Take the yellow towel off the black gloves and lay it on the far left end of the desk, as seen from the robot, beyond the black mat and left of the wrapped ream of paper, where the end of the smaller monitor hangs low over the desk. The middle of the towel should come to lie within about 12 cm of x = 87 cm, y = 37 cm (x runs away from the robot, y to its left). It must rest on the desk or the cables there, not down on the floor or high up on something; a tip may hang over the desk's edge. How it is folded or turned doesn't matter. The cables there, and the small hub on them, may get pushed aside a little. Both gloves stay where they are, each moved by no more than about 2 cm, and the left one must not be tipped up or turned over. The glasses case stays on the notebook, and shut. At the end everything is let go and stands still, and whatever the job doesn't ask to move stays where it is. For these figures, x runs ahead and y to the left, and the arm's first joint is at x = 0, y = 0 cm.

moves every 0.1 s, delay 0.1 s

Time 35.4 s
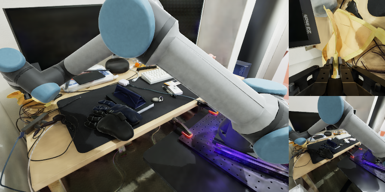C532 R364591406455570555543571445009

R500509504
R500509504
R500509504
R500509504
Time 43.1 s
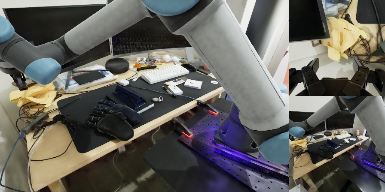C532 R377568390456571555544571445070

hold
hold
hold
hold
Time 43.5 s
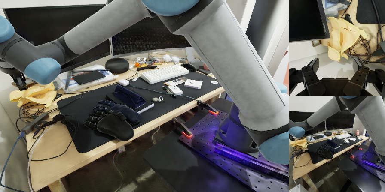C532 R377568390456571555544571445070

done
